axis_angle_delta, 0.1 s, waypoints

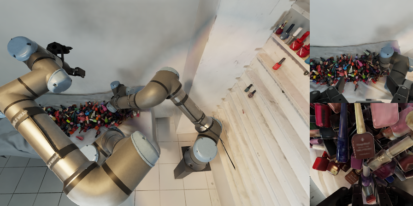R 433 190 95, -29 -12 -95, 78 -60 -17, 23. L 370 366 628, 49 2 -87, -2 -100 -3, 87. Camera -188 -29 1145, 57 -4 -82, -6 -100 0

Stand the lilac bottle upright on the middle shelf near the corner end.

right position: -0.5 -0.5 2.4; rotation: 0.00 -0.72 0.69 0.8; gripper: 0.0
left gripper: 8.7
